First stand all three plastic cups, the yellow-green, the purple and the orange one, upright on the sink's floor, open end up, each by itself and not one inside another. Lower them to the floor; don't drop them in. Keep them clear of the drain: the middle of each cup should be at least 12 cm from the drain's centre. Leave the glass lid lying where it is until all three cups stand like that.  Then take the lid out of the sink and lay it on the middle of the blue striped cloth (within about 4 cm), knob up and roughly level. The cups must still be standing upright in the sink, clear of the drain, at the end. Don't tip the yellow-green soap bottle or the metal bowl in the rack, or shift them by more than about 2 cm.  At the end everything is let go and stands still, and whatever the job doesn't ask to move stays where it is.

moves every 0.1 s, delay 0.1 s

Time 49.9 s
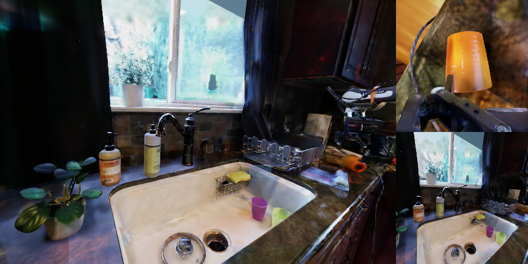C511 R724561465494597476408504540087e701487366

R523473504504503497500
R521474504503503497500
R515479502502502497500
R507486501
R501494500
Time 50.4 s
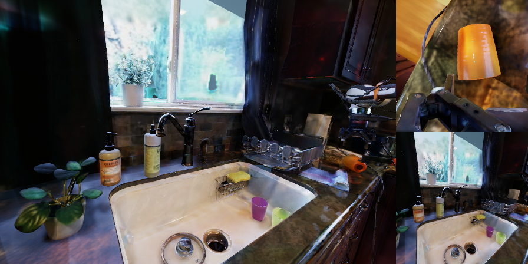C511 R730554466495598480410504543087e701486366

hold
R499504499
R501504498
R501504499
R501503499
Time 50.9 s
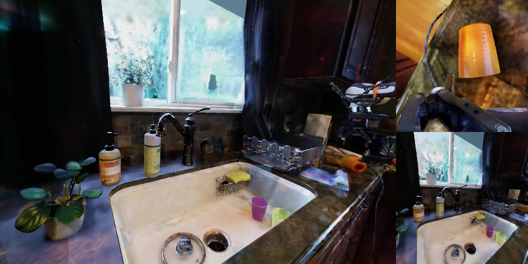C511 R730553466496598479410506542087e700485366

hold
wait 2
R501513501500497502500
R503525501499495503500
R502538497498492505500
R501547496498490506500
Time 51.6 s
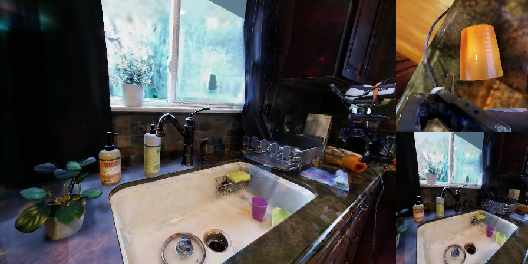C511 R731556465496597478409505540087e700486366

R500547496500492504500
R499544497501495502500
R499536499503497501500
R499530498503498500500
R500522498503499500500
